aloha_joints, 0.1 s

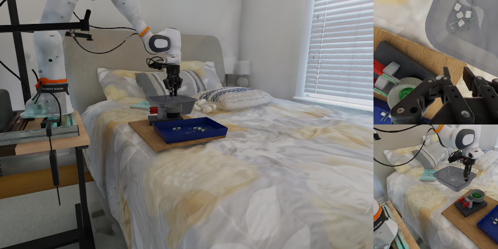R joints 7 25 -7 -118 4 143 59, 591 -1 159, 0 1 -100, 89 45 0, 29. Camera 164 -1309 344, 35 90 -25, 93 -36 0
[0.116, 0.432, -0.123, -2.067, 0.073, 2.494, 1.037, 0.33]

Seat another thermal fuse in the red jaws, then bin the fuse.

[0.036, 0.399, -0.123, -2.111, 0.069, 2.517, 0.844, 0.32]
